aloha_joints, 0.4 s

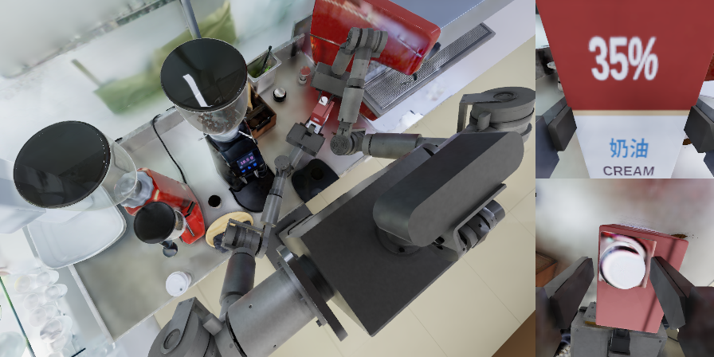R joints 136 -110 -59 -101 -45 127 15, 434 -352 217, 2 1 -100, -84 -55 -2, 39. L joints 56 114 140 41 62 16 107, 397 -309 132, 40 -91 -9, -92 -40 1, 57. Camera 113 182 1038, 20 -16 -97, -58 -82 1
[0.970, 1.989, 2.444, 0.709, 1.087, 0.283, 1.863, 0.72, 2.376, -1.922, -1.027, -1.757, -0.794, 2.214, 0.261, 0.49]

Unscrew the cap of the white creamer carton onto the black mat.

[0.953, 1.983, 2.488, 0.715, 1.033, 0.254, 1.862, 0.64, 2.349, -1.783, -1.153, -1.730, -0.599, 2.322, -0.321, 0.22]
